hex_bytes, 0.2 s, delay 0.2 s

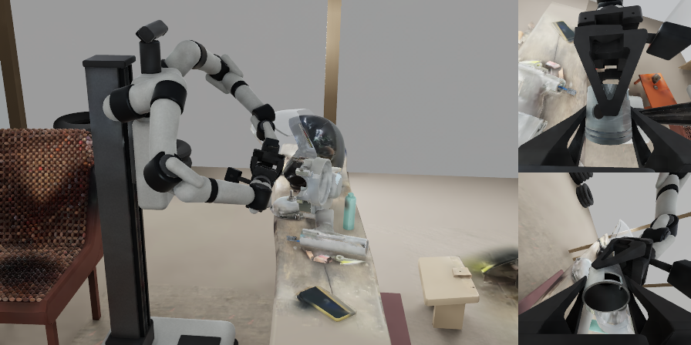R 10 672 1772, 4 20 98, 30 -94 18, 58. L 13 680 1785, -20 63 -75, -98 -20 9, 58. Camera 851, 0 34 94, 100 0 0

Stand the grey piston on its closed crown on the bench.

80780F7F89737718047067F07F28087C89818456F3
